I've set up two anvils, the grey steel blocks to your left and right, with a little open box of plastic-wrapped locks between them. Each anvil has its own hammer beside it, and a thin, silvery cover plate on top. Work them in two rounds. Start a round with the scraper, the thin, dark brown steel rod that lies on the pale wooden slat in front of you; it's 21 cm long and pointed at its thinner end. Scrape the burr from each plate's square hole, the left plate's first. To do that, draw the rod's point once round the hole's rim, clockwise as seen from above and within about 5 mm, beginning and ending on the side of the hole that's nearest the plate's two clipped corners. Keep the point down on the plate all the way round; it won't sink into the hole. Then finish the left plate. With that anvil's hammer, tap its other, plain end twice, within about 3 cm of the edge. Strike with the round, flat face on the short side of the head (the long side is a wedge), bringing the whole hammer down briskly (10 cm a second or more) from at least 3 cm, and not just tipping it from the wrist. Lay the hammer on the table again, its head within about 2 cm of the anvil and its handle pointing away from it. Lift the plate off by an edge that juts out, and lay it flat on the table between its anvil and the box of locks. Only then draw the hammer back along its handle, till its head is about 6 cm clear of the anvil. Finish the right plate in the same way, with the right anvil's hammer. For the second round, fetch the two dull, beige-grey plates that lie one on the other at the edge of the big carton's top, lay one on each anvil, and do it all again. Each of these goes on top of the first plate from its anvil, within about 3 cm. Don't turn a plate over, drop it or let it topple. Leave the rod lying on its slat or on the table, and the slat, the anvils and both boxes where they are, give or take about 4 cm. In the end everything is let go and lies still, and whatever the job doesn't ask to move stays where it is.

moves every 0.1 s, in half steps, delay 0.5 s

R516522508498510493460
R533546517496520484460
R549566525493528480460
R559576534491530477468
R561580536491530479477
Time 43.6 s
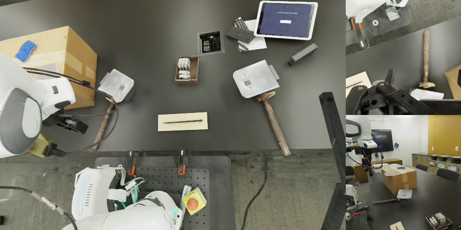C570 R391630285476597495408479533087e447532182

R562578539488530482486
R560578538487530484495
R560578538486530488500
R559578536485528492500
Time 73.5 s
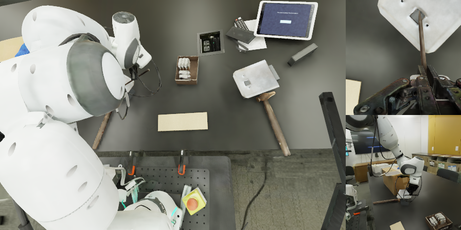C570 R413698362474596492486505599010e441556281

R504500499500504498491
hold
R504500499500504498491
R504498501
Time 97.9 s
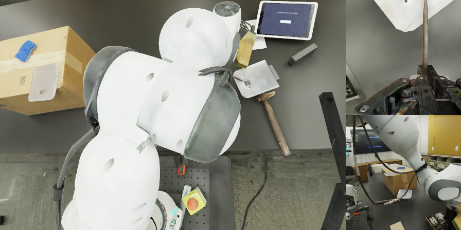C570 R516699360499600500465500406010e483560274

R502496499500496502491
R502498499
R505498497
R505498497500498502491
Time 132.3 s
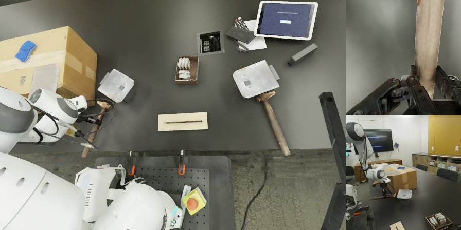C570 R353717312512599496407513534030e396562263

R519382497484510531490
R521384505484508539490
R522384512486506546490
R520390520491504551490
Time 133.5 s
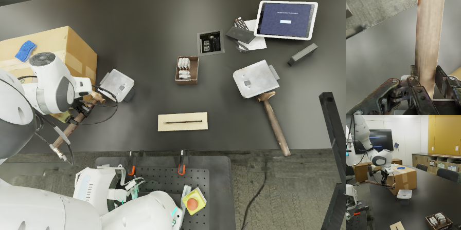C570 R362679316463592485417475551030e426536255

R476482554533512550490
R466494559535512548490
R460506566536514546490
R456518575540514545490
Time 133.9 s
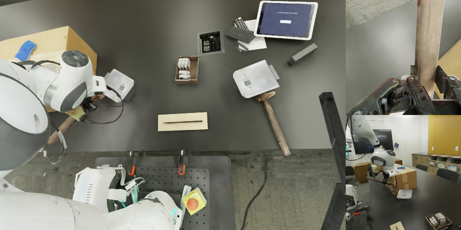C570 R363675320440580495430451552030e432535256

R451524587542516544490
R450530599545518541490
R455534602546518537490
R467526591538514528490
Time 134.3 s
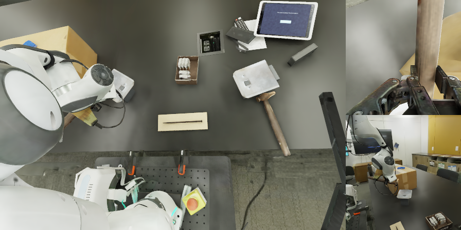C570 R361675324424564511447430547030e434538260

R474524584535512525490
R479516581533510523490
R480510578533510523490
R484508570530510520490
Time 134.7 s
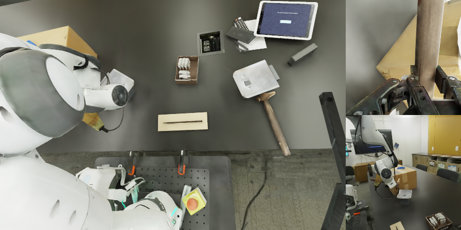C570 R355680331416547526464414535030e435545270

R486506562526508519490
R487502559527508517490
R489500557527508517490
R490498555526508519490
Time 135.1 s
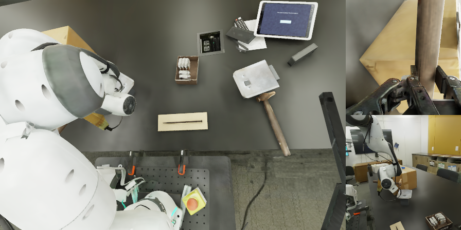C570 R353685337412535534473407525030e436553278

R492500556524508519490
R495498552521508516490
R496496547517508513490
R496490540514508510490
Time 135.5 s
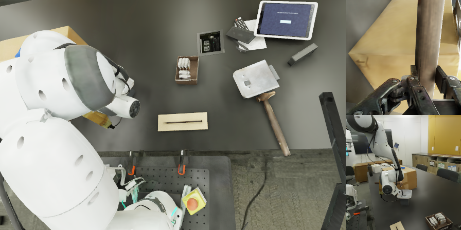C570 R352687340411527536478404517030e436558283

R497486536510506509490
R497484536511506507490
R497484534511506507490
R498488531509506506490
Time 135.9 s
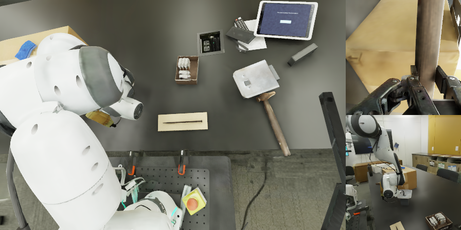C570 R351689342410520539483402511030e437563286

R499494518505506505490
R498498508
hold
R497500497
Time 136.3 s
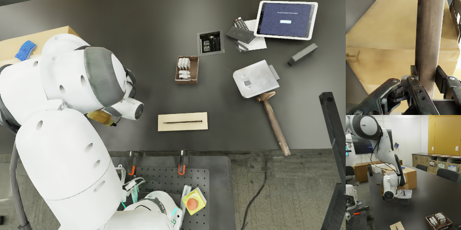C570 R351687345410517540485401508030e437565287

hold
hold
hold
hold
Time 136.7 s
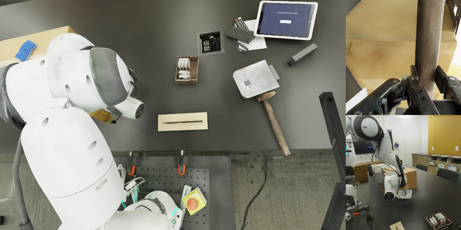C570 R351687347411514543487401506030e438566288

hold
R504528491
R510556484
R511560482
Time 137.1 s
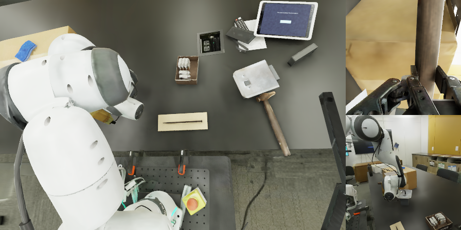C570 R351688346411514543487401506030e438568289

R509580488
R505590495
R500600500
R498608501
R494534499
R493460496500494498490
R497404495495494495490
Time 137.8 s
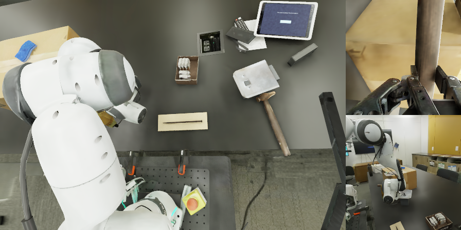C570 R353698345411515544487401507030e438574292

R500358494495494495490
R502410486491494494490
R507478479492496492490
R513544474489496493490
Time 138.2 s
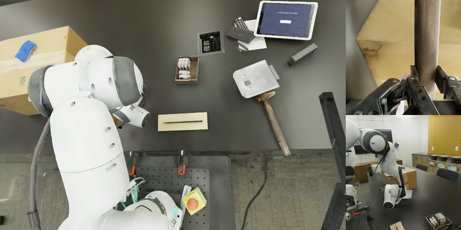C570 R352703345412512545489401504030e438578293

R511590474489498495490
R507612479491498496490
R499620487495496497490
R493618494
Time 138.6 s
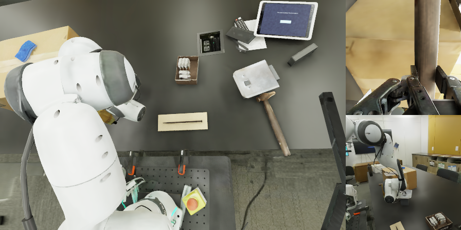C570 R351688348411511544489401502030e438571291

R490538498
R490460498500494498490
R497426495495494495490
R498400491493494494490
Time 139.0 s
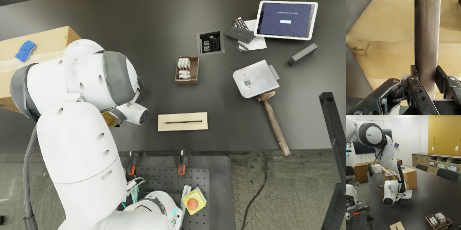C570 R353701345412514544488401507030e438576292

R502396484483494487490
R505402479471494482490
R510418468459494475490
R514432460452494471490
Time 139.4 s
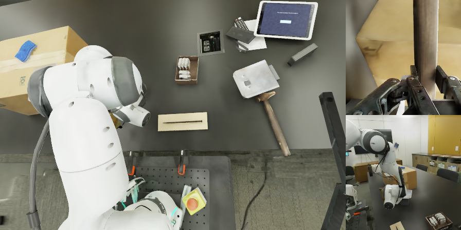C570 R352701346411511545490401504030e438578293

R522440446448490468490
R525444434447486466490
R535450428449484464490
R542452426450484462490
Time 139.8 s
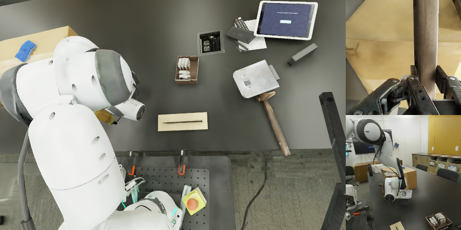C570 R351688347411518542485402511030e437566287

R546458427453486459490
R549462430456488456490
R545470435461488451490
R543474439465490450490
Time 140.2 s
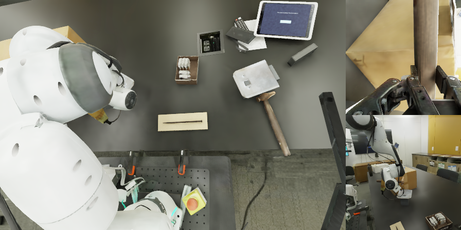C570 R353681340413541527469412535030e436551276

R533484444468492446490
R528490447473494446490
R518502453477494445490
R513508458479496443490
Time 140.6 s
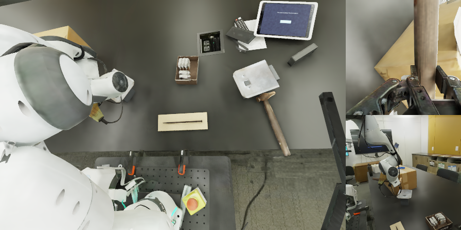C570 R358677331421561507449429548030e434542267

R506522462484496442490
R498530467490496442490
R490544475496498443490
R479556484500498444490
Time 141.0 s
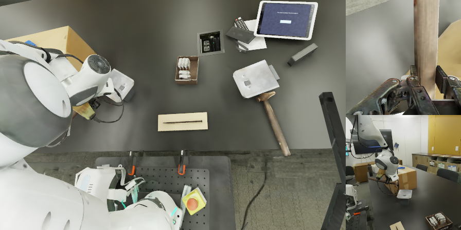C570 R359677322436576491432449552030e432539261

R474572495506498446490
R472584503509496449490
R472592513514494454490
R474596520515494458490
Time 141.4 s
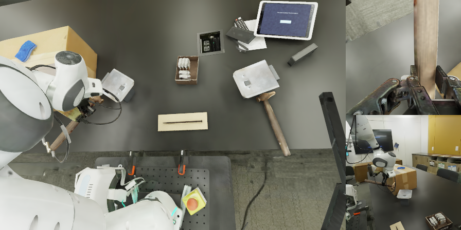C570 R359683311464591477416479550030e424539259

R475596533517494465490
R477596542520492470490
R480594553521492476490
R482592562523492483490
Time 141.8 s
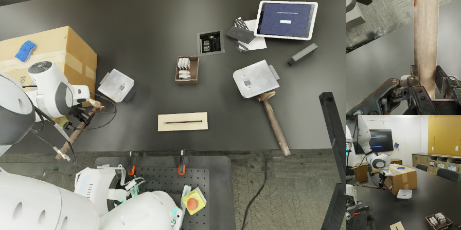C570 R357693305487596476411499546030e415544260

R489588576520492493490
R495582585519492499490
R499570593516496502490
R501558591514496503490
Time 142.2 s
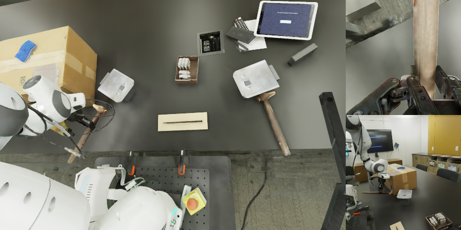C570 R356708305504598480409512541030e404554263

R501544585512494503490
R499532576512494503490
R495524567512494503490
R491518558512494503490
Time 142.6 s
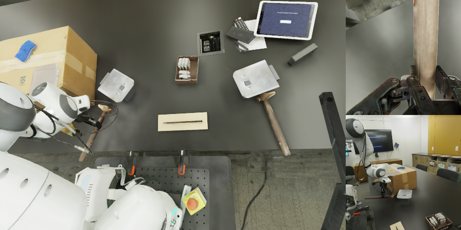C570 R357723312508598484409514539030e398565267

R490514553510494501490
R490508547510494501490
R492506546510496501490
R495506544510496501490
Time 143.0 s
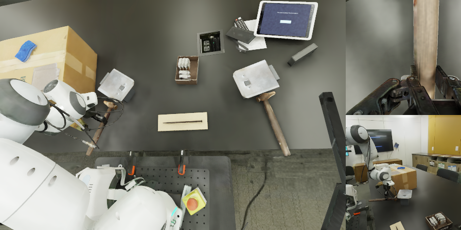C570 R359728318508599485409513539030e397571271

R499506545510496501490
R499506545508494502490
R498502541508494502490
R495500536508494502490
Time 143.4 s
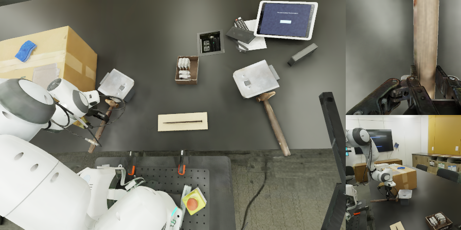C570 R359731320507599486409512539030e397574273

R492496531508496500490
R489494528508496500490
R489492526508496500490
R489492526508496500490
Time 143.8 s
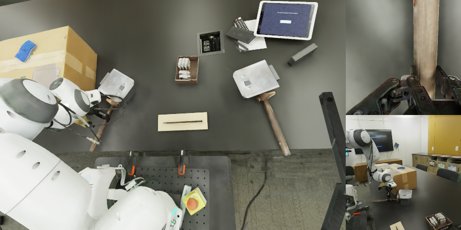C570 R360733323507599486409512539030e397575274

R492494523508496500490
R496496517506498500490
R499500510
R501502504
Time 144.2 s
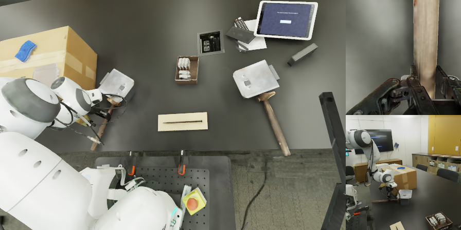C570 R359733324507599487408512538030e397576275

hold
hold
hold
hold
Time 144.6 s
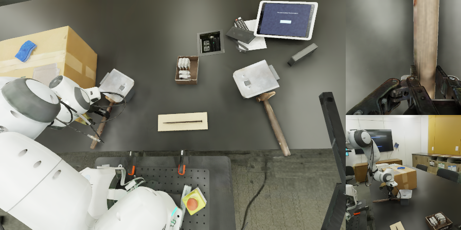C570 R359732327507599489408511537030e397576274

hold
hold
hold
hold
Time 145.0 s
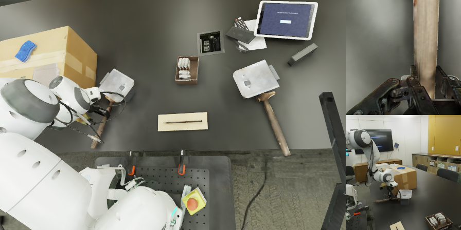C570 R358732327507599490408511537030e396576274

hold
R500508500
R501518502
R501522502
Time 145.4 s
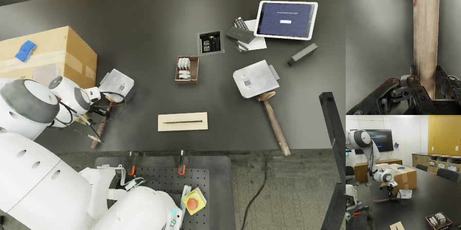C570 R359732327507599490408511538030e396577274

R501524504
R499518506500500502524
R497510505500500502524
R497506505500500502524
R499504504500500502517
R502508499498500500508
R503508497
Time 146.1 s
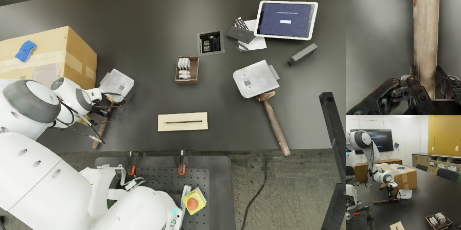C570 R359735326508599490408511538034e396578275

R503508497
R503508497
R502506499
R500504498
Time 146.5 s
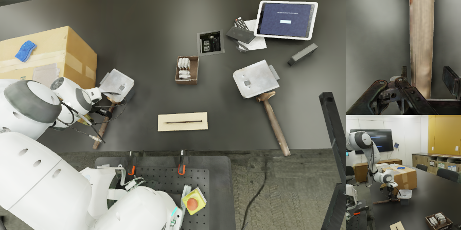C570 R358735327507599491408510538054e396579275

hold
hold
R494462500500500502492
R492424500497502503492
R492404498493514513494
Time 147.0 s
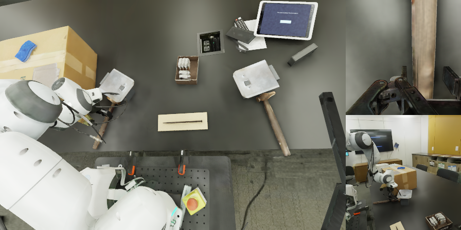C570 R359736327508599490408511538054e396579275

R498394491487524519500
R510404484481536526500
R522418479479540528500
R529430474477542527500
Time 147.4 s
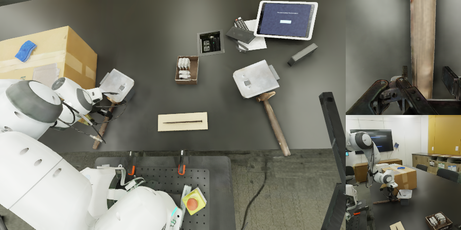C570 R358733329506599491408509538046e398577275

R530436473477542525500
R530438471478542523500
R531440469476542521500
R531440469474542520500
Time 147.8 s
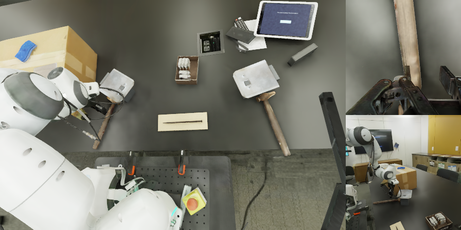C570 R356722331494599485415503552046e404571277

R533442469475542518500
R532444471475542518500
R532444471473542518500
R532446471473542516500
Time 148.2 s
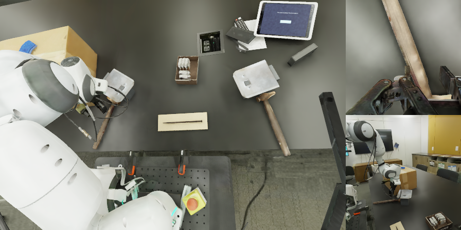C570 R361715331476594477432501573046e416565281

R532448471471544515500
R532450473471546515500
R532452473470546513500
R531454475470546513500
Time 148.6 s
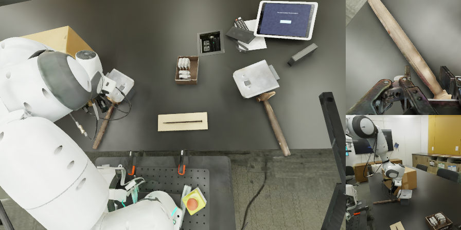C570 R365710330462588472450506586046e424562282

R529454476468546512500
R528456478468548512500
R528456480468548512500
R529458483468548512500
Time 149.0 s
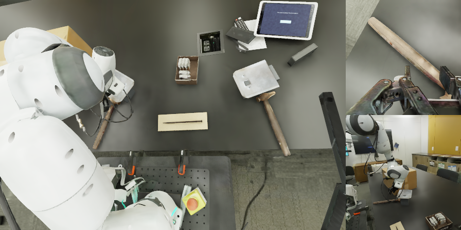C570 R370705330449581471469515594046e432559283

R531460483468548512500
R531462485468548512500
R530462487467548514500
R532464490465548514500
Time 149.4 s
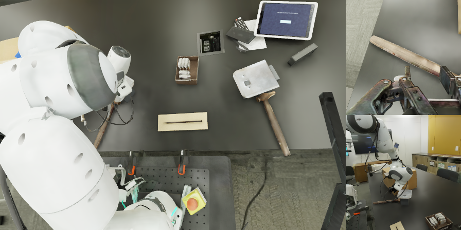C570 R374701330437572472489527596046e438558283

R532466490465546514500
R533470492466546512500
R533474494468548512500
R534476496468548512500
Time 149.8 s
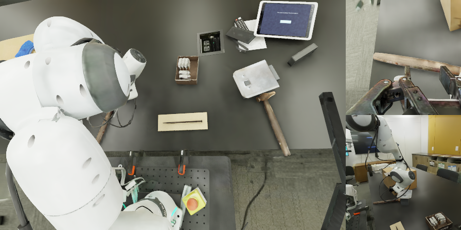C570 R378698331427565477506540592046e444557283

R534480496465548514500
R536482497465548514500
R537486499465548514500
R537492499467546514500
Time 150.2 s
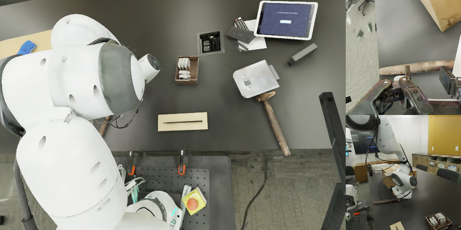C570 R383696333419556485523554581046e449557283

R537496499467546514500
R537502501467548516500
R537508501465548516500
R534512503465548516500
